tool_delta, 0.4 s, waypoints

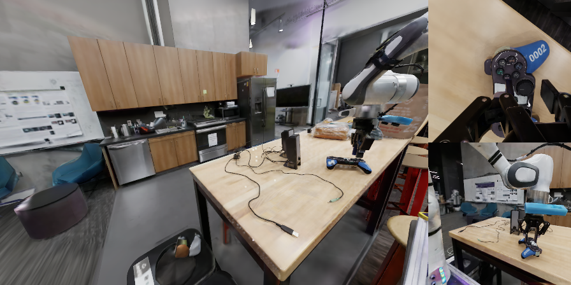R 632 288 569, -6 100 -7, -44 -9 -89, 38. Camera 364, -3 30 95, 100 9 0

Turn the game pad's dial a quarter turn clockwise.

R491504506500502500499
